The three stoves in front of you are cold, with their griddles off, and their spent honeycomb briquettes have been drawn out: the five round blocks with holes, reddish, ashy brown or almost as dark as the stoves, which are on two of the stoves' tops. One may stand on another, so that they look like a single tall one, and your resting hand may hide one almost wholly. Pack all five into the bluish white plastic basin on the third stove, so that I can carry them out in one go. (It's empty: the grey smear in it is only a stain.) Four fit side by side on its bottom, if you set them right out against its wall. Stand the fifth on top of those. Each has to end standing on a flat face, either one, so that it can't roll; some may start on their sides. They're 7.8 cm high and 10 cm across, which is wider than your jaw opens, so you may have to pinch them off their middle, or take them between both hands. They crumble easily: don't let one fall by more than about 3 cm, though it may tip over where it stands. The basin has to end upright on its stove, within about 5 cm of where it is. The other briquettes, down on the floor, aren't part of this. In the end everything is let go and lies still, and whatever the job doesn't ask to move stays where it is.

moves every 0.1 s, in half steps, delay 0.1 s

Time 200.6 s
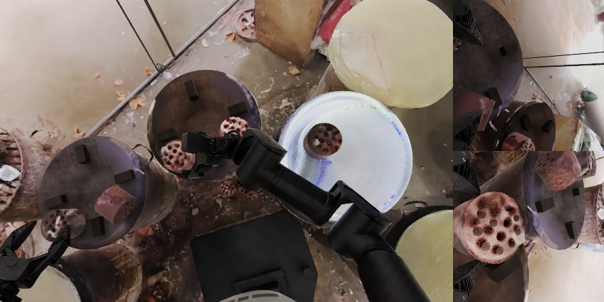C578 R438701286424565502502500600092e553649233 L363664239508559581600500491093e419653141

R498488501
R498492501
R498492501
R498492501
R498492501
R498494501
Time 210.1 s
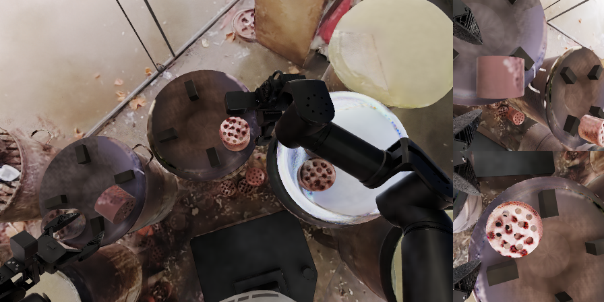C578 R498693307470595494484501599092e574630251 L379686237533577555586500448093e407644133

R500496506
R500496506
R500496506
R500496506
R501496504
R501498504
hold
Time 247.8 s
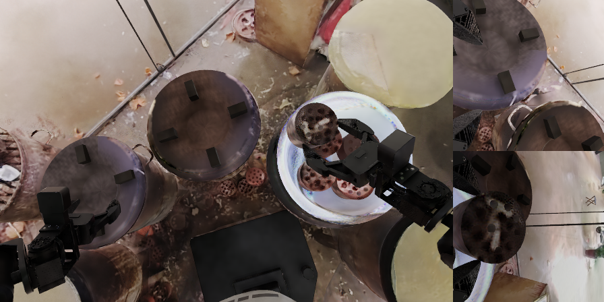C578 R543653292448554566579501561092e615619177 L388672253482585550598519502093e372610151

R604562434490498483490
R588562440490500485490
R563550453491500489490
R545536467494502492490
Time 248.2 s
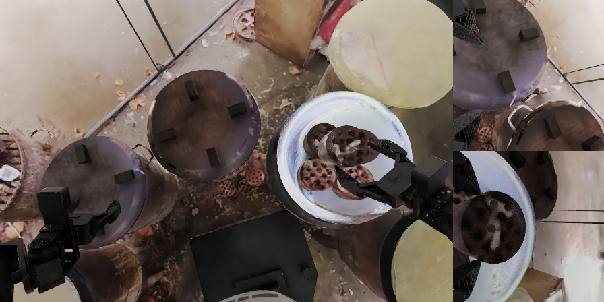C578 R560664281454563562577495563092e613610161 L388672253482585550598519502093e372610151

R521516483
R509510492
R503504497
R503504497
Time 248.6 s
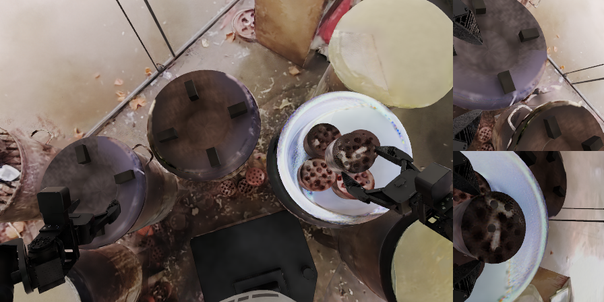C578 R563666279455564562578494563092e612608158 L388672253482585550598519502093e372610151

R503504497
R503504497
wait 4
R502520501
R501540502
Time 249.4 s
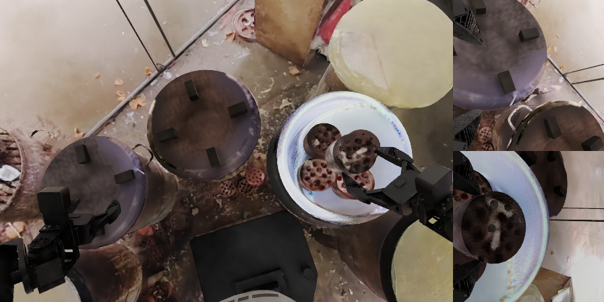C578 R563667279455564562578494563092e612608158 L388672253482585550598519502093e372610151

R502546501
R499538502
R499528502
R499522502
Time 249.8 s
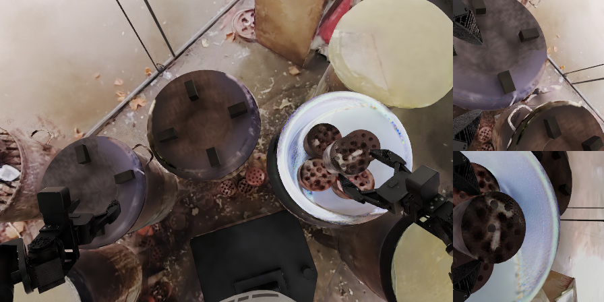C578 R564675278455565562578495562092e612609158 L388672253482585550598519502093e372610151

R499510504
hold
R499498504
R499498502
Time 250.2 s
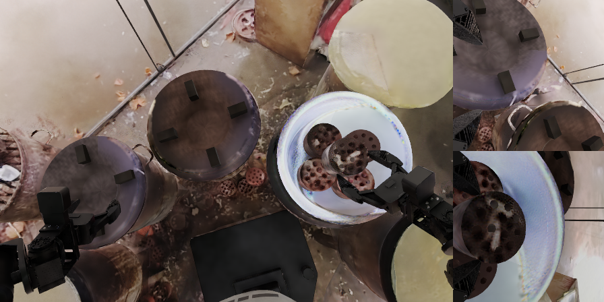C578 R564677279455565562578495562092e612609159 L388672253482585550598519502093e372610151

R499498502
hold
hold
R500500500501500498514
hold
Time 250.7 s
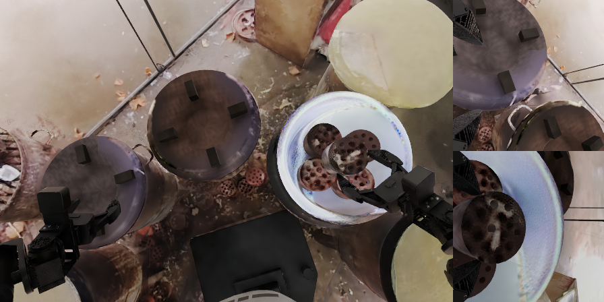C578 R564677279455565562578494562092e612609159 L388672253482585550598519502093e372610151

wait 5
R501502496
R504504495
R504504493
R507506491
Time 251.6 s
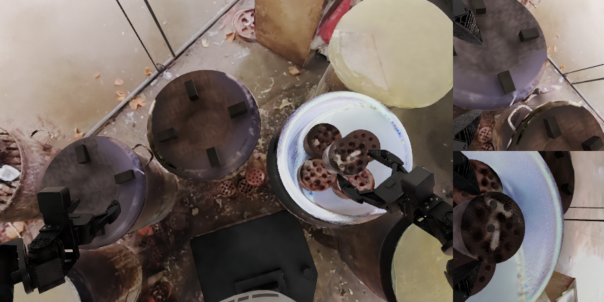C578 R564677279455565562578493563093e612609158 L388672253482585550598519502093e372610151

R513486485
R517466478
R525436470
R533420464498500499500
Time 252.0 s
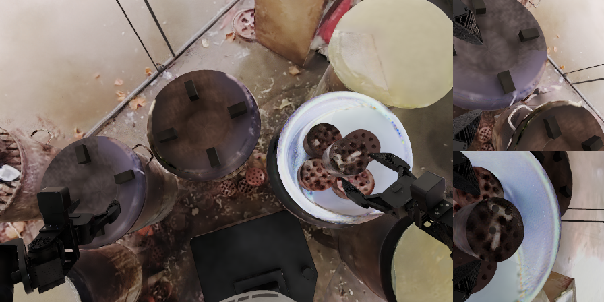C578 R566669274454564561577495563093e609605153 L388672253482585550598519502093e372610151

R546428457498500499500
R555444453498500501500e460466445
R546472457e465474455
R536490467499504498500
